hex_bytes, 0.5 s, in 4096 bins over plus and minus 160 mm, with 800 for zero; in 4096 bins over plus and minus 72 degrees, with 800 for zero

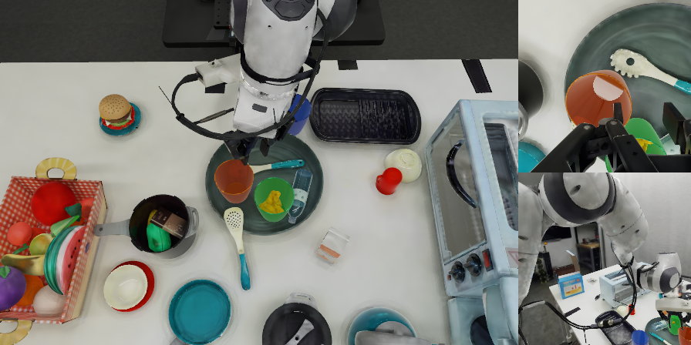R -15 637 362, -14 99 -7, 85 15 50, 43. Camera 756, -1 89 45, 100 1 0

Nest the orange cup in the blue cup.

7FD8038F680080080084D
